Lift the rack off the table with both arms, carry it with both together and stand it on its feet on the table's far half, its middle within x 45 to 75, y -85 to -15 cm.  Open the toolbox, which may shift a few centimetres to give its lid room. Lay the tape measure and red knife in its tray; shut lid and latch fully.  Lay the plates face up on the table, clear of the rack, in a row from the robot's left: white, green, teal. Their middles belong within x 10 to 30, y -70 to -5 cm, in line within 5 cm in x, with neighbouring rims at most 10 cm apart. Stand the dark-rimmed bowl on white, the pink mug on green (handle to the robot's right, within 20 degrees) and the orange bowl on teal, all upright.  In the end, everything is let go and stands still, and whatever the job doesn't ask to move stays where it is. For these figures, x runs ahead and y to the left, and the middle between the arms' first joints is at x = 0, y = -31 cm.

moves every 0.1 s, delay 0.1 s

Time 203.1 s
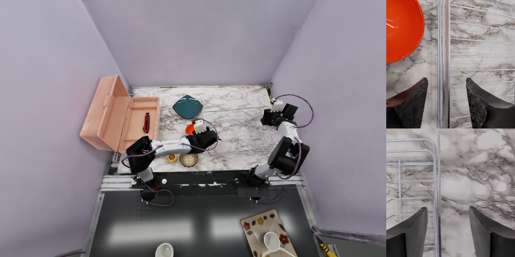C561 R614715388490565576598495518049 L519710359516555582591459510049

R493517499497499502500 L503509503
R496510500498500502491 L502506502500500501491
R499502501500500501491 L501502501500500501491
R500499501501500500493 L500499501500500500493
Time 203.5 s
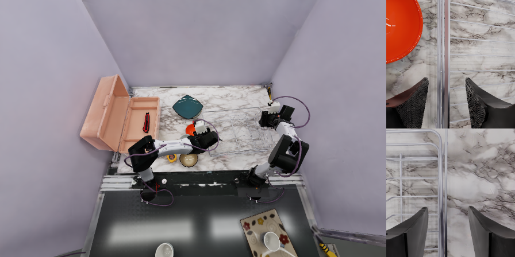C561 R613720387488567573598497519045 L520712359516556582591460510044

L500498501
L500498501
L500498501
R499499499500500501489 L500498501500500500489
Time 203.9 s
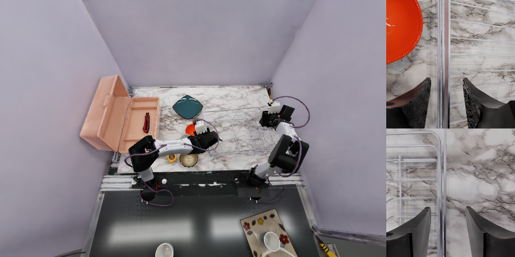C561 R613720387488566574598496519041 L520712359516556582591460510041

R499499499500500501489 L500498501500500500489
R499499499500500500492 L500498501500500500492
L500498501
L500498501
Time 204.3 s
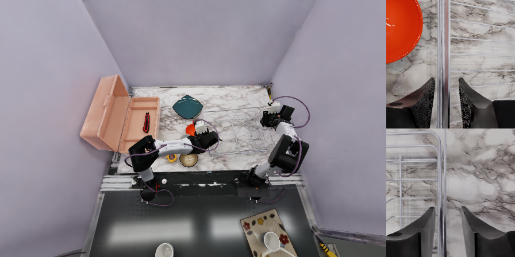C561 R613720387488566574598497519031 L520712359516556582591460510031

L500498501
R500499499500500500469 L500498500500500500469
R500499499500500500469 L501498500500501500469
R500499499500500500481 L501498500500501500481
R503499500500500497493 L502498500500500498492
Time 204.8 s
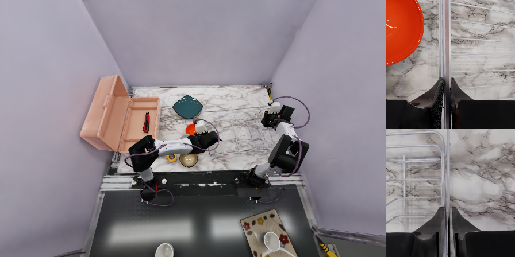C561 R612720387486566574598500519008 L519712360515556582592462509009

R503499500500500497493 L502498500500499497492
R504499500500500497493 L502498500500499497492
R503499500 L502498500
R503499500 L502498500
R503499500 L502498500
R503499500 L502498500
R502499500 L502498500
R503499500 L502498500
R502499500 L502499500
R502499500 L502498500
R502499500 L502498500
R502500500 L502498500
R502500500 L502498500
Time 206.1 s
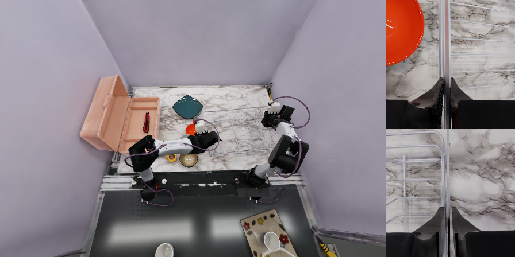C561 R612719387487566574598499518008 L519712360515556582592462509009

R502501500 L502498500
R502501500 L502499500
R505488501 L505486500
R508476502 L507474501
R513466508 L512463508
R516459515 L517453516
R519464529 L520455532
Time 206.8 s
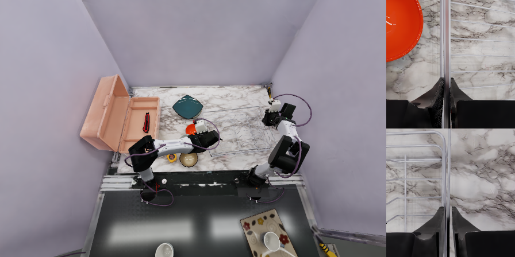C561 R613713387487568572598497521008 L521709359515559580592461511008

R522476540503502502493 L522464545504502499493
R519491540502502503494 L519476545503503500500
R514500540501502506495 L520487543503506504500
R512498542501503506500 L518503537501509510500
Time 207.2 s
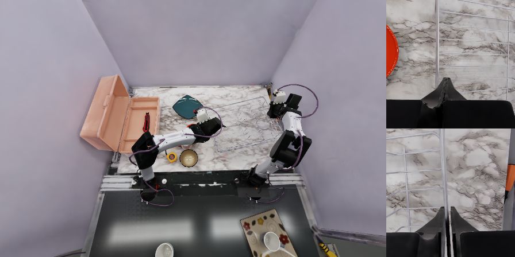C561 R619709396489569572598493521006 L525697372516554583585450516000

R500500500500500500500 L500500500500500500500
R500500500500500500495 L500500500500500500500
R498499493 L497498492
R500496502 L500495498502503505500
